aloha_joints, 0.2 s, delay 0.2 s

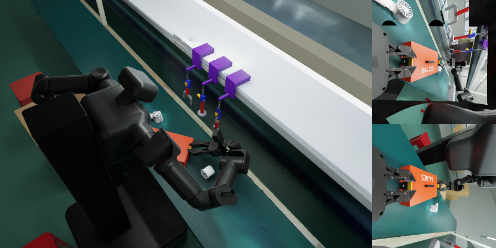R joints -24 -48 44 -91 -26 -13 92, 276 -85 87, -54 72 -42, 80 60 0, 30. L joints 85 31 14 -135 5 -21 -28, 112 133 86, 54 -72 -43, -80 -60 0, 30. Camera -234 -789 1292, 37 54 -76, 82 -57 -1
[1.476, 0.539, 0.251, -2.359, 0.081, -0.369, -0.486, 0.28, -0.420, -0.833, 0.761, -1.595, -0.460, -0.218, 1.603, 0.28]

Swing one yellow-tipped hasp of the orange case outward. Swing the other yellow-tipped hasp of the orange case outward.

[1.490, 0.540, 0.278, -2.212, 0.113, -0.526, -0.515, 0.24, -0.509, -0.816, 0.841, -1.388, -0.508, -0.358, 1.668, 0.24]
